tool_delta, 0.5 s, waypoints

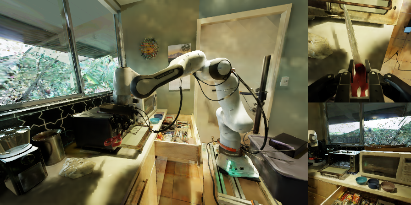R -196 285 546, -14 99 -1, 98 14 -12, 23. Camera 486, -1 22 98, 100 4 0

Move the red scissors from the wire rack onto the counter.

R395467638501503502478
